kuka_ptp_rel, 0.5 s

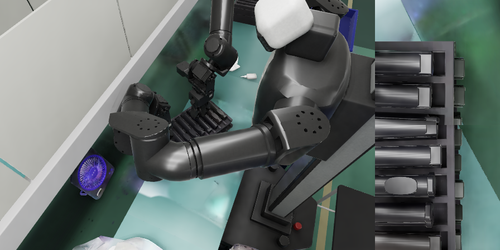R joints -112 -19 122 -130 157 -39 -49, 295 -13 171, 0 0 -100, -47 -88 0, 26. L joints -103 39 -120 -98 149 52 48, 386 156 151, 0 0 -100, -47 -88 0, 29. Camera 94 573 1024, 23 -51 -83, -92 -39 -1

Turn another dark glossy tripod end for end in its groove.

R: PTP_REL {A1 0.09, A2 -0.04, A3 -0.10, A4 0.00, A5 0.26, A6 -0.03, A7 -0.21}
R: GRIP(26.1)
L: PTP_REL {A1 -1.16, A2 0.35, A3 0.03, A4 -0.47, A5 1.27, A6 0.58, A7 0.73}
L: GRIP(28.3)
